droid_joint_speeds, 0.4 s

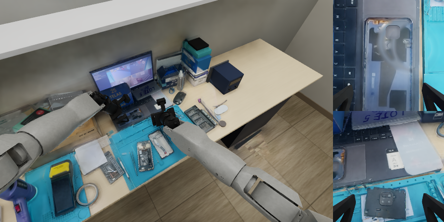R joints -29 -10 54 68 -45 -23 -24, 691 94 62, 74 29 -60, 35 -94 -2, 82. L joints 51 45 -75 -60 30 24 43, 686 301 55, 23 -39 -89, -85 -52 1, 87. Torso joints -205. Base. Camera 159 61 816, 59 0 -81, 0 -100 0

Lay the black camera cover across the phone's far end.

[0.00, 0.07, -0.02, -0.14, 0.00, 0.09, -0.04, 0.08, 0.00, -0.05, -0.01, 0.07, 0.00, -0.05, 0.00, 0.03, 0.000, 0.000, 0.000, 0.000]
